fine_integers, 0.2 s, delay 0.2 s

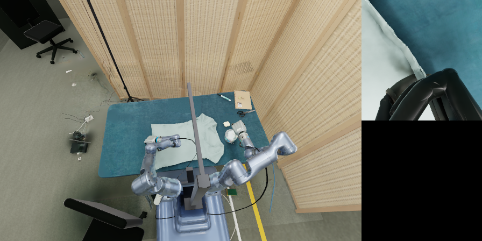R 354 -401 195, -1 0 -100, 97 23 0, 93, tips -42 78 131, -47 159 132, -52 85 92, -53 85 63, -65 89 49. L 386 258 31, 14 -9 -99, 44 90 -2, 11, tips 8 92 112, 28 109 141, 33 71 96, 41 79 75, 56 80 64. Camera -157 47 1321, 50 -2 -86, -9 -100 -3
35393,-40114,19544,-19507,-24539,-6,9250,-4216,7845,13075,-4667,15889,13246,-5198,8548,9240,-5318,8548,6345,-6503,8900,4903,38567,25809,3094,6723,29018,-887,1075,753,9157,11189,2789,10909,14082,3321,7132,9618,4118,7909,7454,5642,7968,6415

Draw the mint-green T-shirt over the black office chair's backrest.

35399,-40118,19550,-19500,-24538,0,9781,-4211,7868,13061,-4673,15867,13251,-5198,8548,9240,-5318,8548,6345,-6503,8900,4903,36451,29468,7276,5410,29502,-78,0,762,9149,11218,2789,10910,14083,3319,7131,9615,4118,7909,7454,5641,7969,6414
